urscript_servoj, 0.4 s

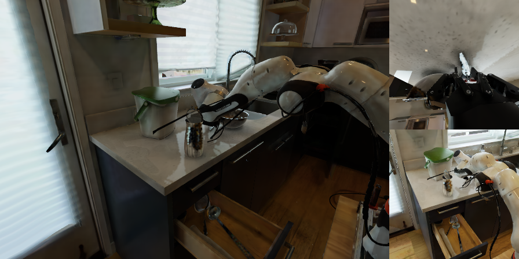R joints 2 58 -16 -58 -27 126 89, 815 -228 14, 15 -59 -79, 98 19 5, 43. Camera 167 664 419, 62 -69 -37, -74 -67 1
servoj([0.0286, 1.0121, -0.2842, -1.0186, -0.4720, 2.2052, 1.5465])
rq_move(126)

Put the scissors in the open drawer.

servoj([0.0239, 1.0327, -0.2854, -1.0109, -0.4754, 2.2431, 1.5581])
rq_move(255)
